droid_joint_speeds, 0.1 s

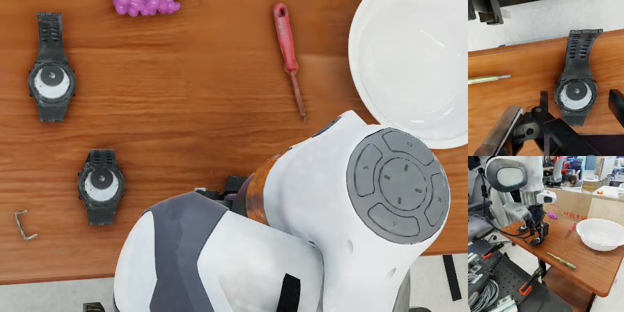R joints 43 22 -38 -141 31 156 -16, 464 -1 32, -2 0 -100, 10 100 0, 66. Camera 445 198 719, 11 -27 -96, -3 -96 27

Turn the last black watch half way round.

[-0.07, 0.07, 0.10, 0.01, 0.11, 0.06, -0.08, 0.25]
